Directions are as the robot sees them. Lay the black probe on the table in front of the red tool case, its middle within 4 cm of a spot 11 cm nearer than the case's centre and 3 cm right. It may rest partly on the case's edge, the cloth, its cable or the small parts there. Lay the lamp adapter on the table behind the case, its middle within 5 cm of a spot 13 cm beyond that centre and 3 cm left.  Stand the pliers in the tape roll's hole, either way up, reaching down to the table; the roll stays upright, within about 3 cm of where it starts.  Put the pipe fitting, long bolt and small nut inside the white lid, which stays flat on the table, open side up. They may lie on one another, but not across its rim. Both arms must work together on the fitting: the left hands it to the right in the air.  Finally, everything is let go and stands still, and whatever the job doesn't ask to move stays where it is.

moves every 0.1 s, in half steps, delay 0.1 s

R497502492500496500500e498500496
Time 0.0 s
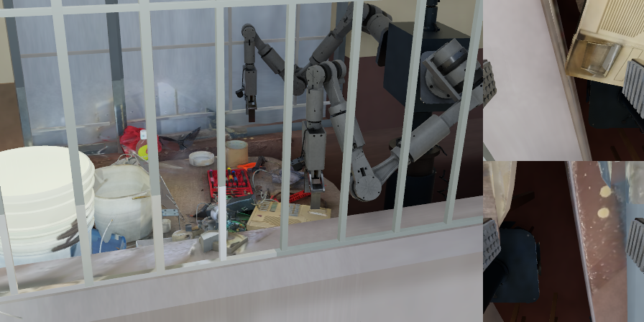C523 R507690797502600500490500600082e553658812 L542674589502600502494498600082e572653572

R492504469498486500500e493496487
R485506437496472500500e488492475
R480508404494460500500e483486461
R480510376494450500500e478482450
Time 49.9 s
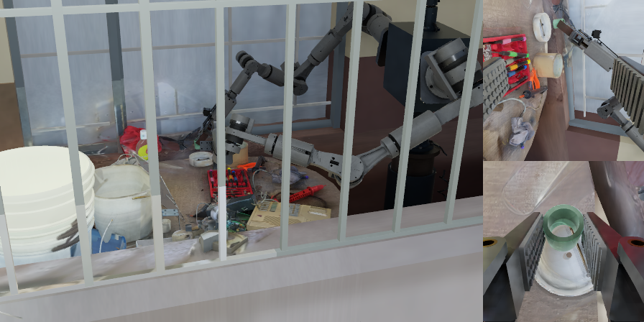C523 R459699761443582494492501600027e554658813 L478663668484532593499405533070e562644576

R502530500
R502520500
R502518500
R502524500
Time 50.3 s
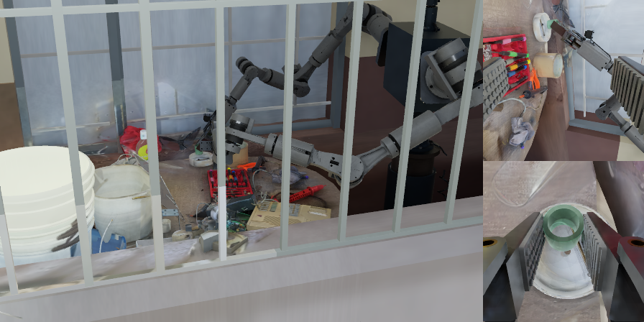C523 R459703761443582494492501600027e556660813 L478663668484532593499405533070e562644576

R502528502
R502528502
R502518500
R502514500
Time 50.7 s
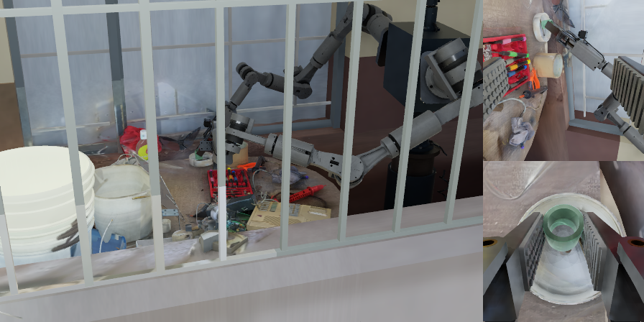C523 R459709761443582495492501600027e558662813 L478663668484532593499405533070e562644576

R500516500
R500514500
R500510500
R500506500500500500514
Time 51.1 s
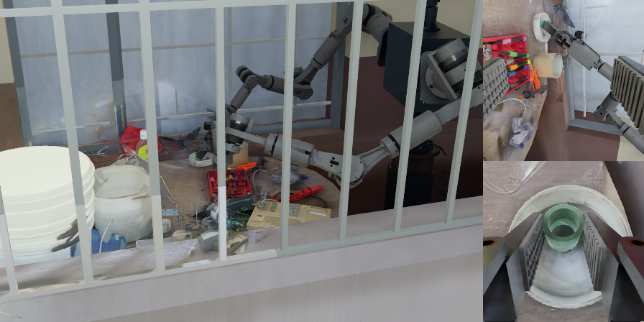C523 R459711761443582494492501600027e558663813 L478663668484532593499405533070e562644576

R502502500500500500511
R500500500500500500510
hold
hold
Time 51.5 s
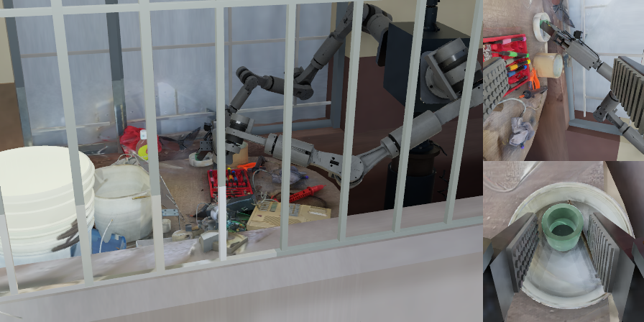C523 R459711761443582494492501600036e559663813 L478663668484532593499405533070e562644576

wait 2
R500488500
R500476500
R500474500
R498472500
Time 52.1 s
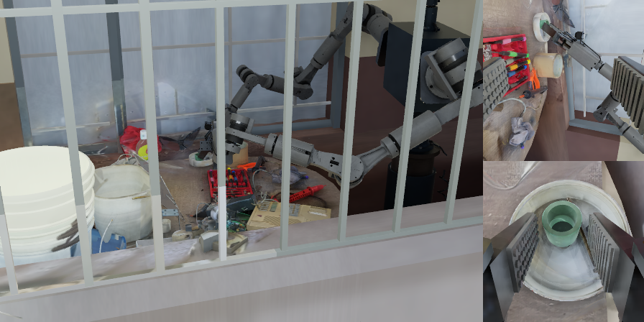C523 R460709761444582495492501600036e558662813 L478663668484532593499405533070e562644576

R498470500
R498482500
R498484500500500502515
R500476500500500500515
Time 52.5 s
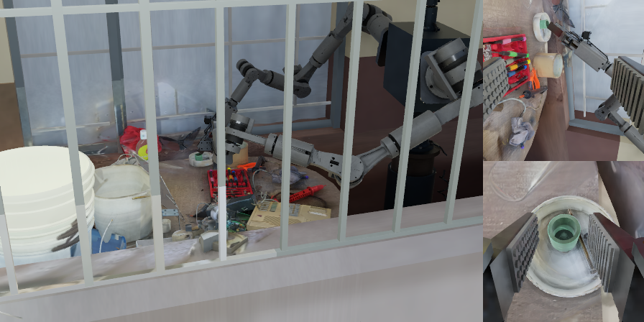C523 R460705761443582495492500600040e556660813 L478663668484532593499405533070e562644576

R500472500500500500511
R498470500
R498472500
R498484500
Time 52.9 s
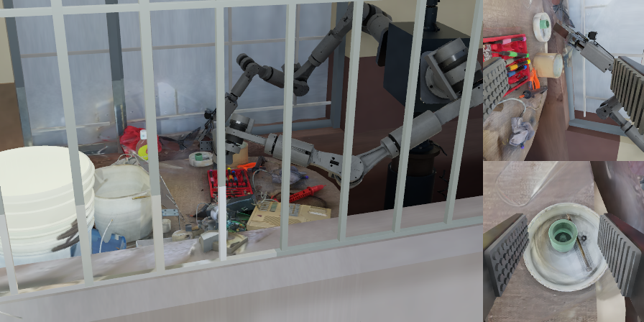C523 R460698761443582495491500600050e554659814 L478663668484532593499405533070e562644576

R500494500
hold
hold
hold
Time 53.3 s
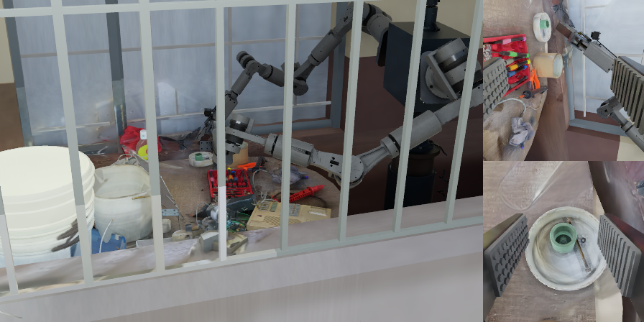C523 R460698761443582495491500600050e553658813 L478663668484532593499405533070e562644576

R505502490502494498500e496496498
R521508466507480493500e489488493
R543512435513464485500e477478486
R567516417518448479500e467468481
R583514410522436478500e462462479
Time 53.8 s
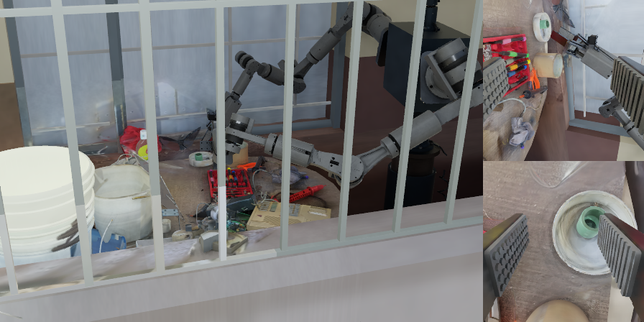C523 R470700749455588488465494593050e549654811 L478663668484532593499405533070e562644576

R597512418524428476500e458454475
R608508432526424474500e458448475
R606502454526426474500e458446473
R598498474524428476500e464446473
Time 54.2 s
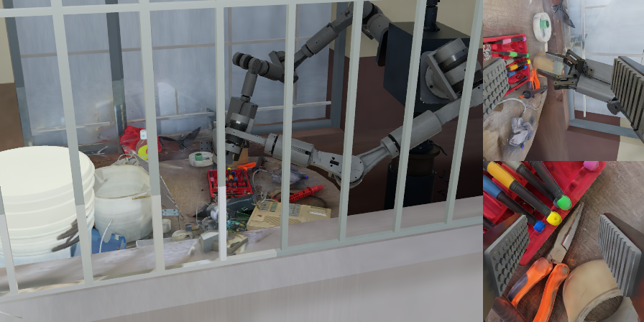C523 R493703734481597488418491557050e541644806 L478663668484532593499405533070e562644576

R587494491522436478500e468450477
R568490503520448482500e474456480
R548488508513462485500e481466484
R528492506509478491500e489480491
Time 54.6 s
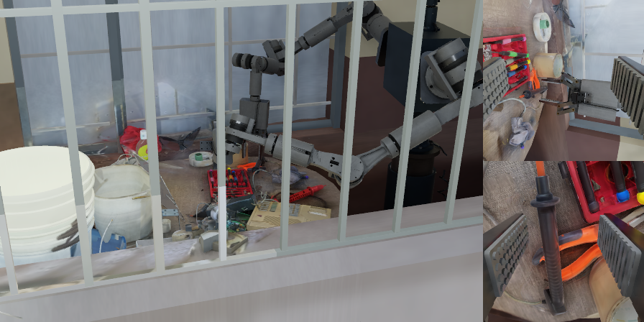C523 R509701734499600498402500518050e535636802 L478663668484532593499405533070e562644576

R508496503502492498500e496492498
hold
hold
hold
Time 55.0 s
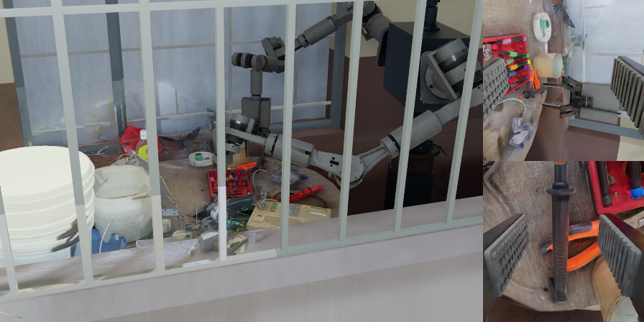C523 R510701735500600500401500515050e534634802 L478663668484532593499405533070e562644576

hold
R500512498500500500487
R500524498500500500487
R504528498500500500492
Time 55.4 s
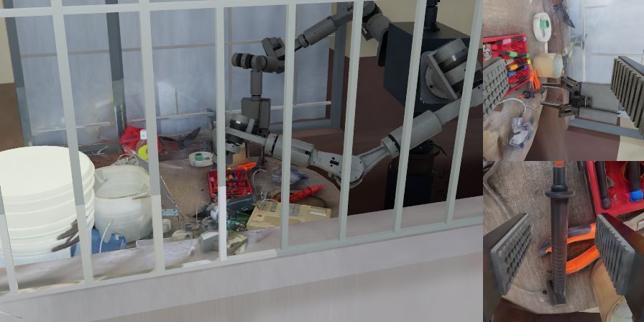C523 R510703734500600499401500515033e535634802 L478663668484532593499405533070e562644576

R502528498
R502528498
R502528500500502498500
R502518500
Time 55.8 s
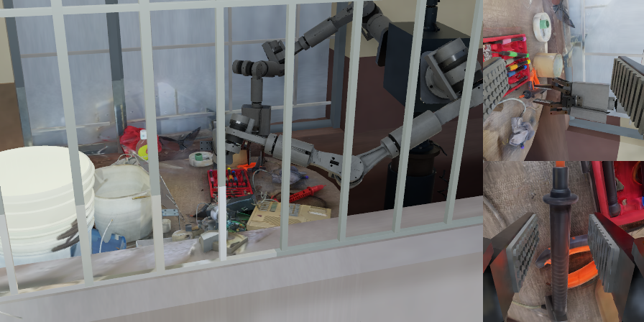C523 R510709734500600499401500516036e536637801 L478663668484532593499405533070e562644576

R502514498
R500518500
R500516500
R502510500
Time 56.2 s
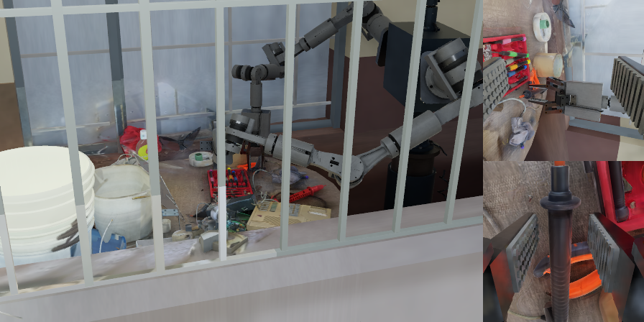C523 R510712734500600499401500516036e537638801 L478663668484532593499405533070e562644576

R502506500
hold
R500502500500500500464
R500500500500500500464
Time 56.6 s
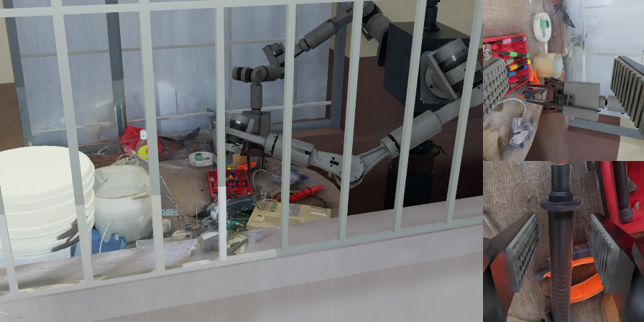C523 R510713734500600499401500516024e537639801 L478663668484532593499405533070e562644576

R500500500500500500477
R500500500500500500485
R500500500500500500485
R500500500500500500485
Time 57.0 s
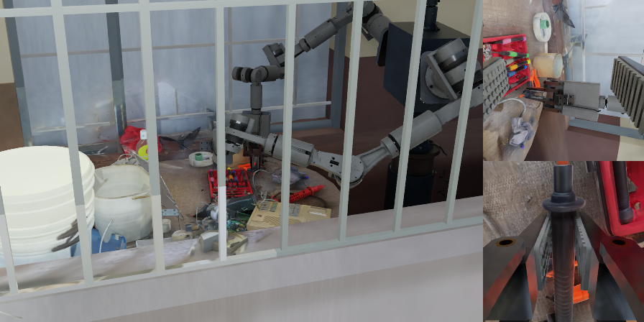C523 R510713734500600499401501516016e537639801 L478663668484532593499405533070e562644576

R502488498
R502476498
R502474498
R502472496
R502472496
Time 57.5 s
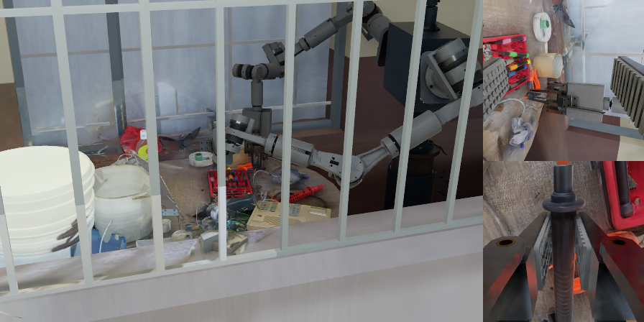C523 R512708734501600500401501516016e536637801 L478663668484532593499405533070e562644576

R500474496
R500486498
R500496500
hold
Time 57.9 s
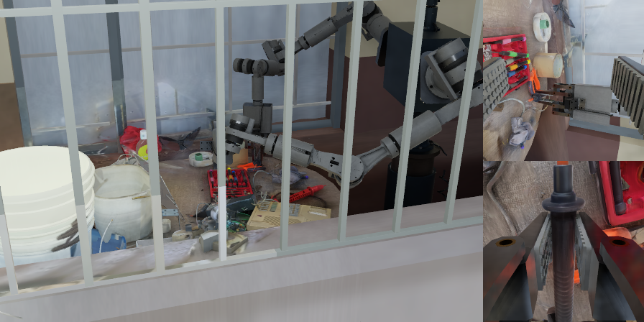C523 R512705733501600500401501516016e536636800 L478663668484532593499405533070e562644576

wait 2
R501500488502500500490
R502500476504502500490
R502498470
R505498468502500500490
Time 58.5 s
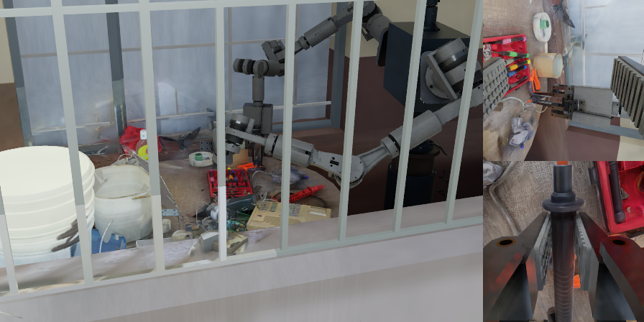C523 R512705729501600501401500517016e535635795 L478663668484532593499405533070e562644576

R504498470504502498490
R502498470
R502500472502502500490
R504500476504502500490
